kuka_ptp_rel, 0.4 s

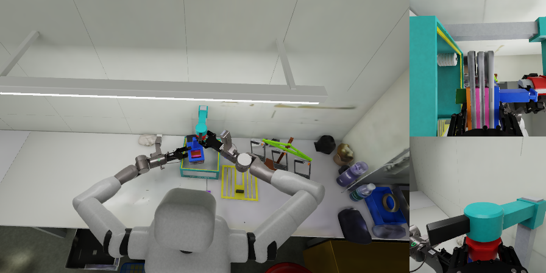R joints 89 51 -114 -100 81 -25 2, 533 -20 293, 58 82 1, 82 -58 0, 46. L joints -53 48 80 -79 -143 32 -26, 510 46 165, 38 -93 0, 0 0 100, 50. Camera -126 -46 1235, 57 1 -82, 3 -100 1

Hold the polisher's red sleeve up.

R: GRIP(0.0)
L: PTP_REL {A1 -0.09, A2 -0.61, A3 -0.10, A4 -0.45, A5 -0.44, A6 -1.18, A7 1.42}
L: GRIP(7.7)
